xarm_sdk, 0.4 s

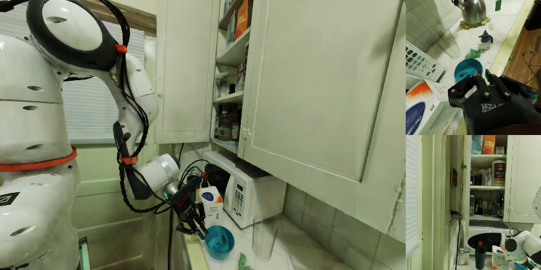R 378 -134 90, 25 -72 -64, -96 -9 -26, 19. Camera 54 -409 515, 71 69 -13, 70 -71 7
arm.set_servo_cartesian([377.9, -134.2, 90.2, -157.8, -45.9, -100.9])
arm.set_gripper_position(186)

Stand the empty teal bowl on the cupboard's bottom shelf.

arm.set_servo_cartesian([380.4, -159.7, 68.8, -158.3, -45.8, -100.5])
arm.set_gripper_position(181)
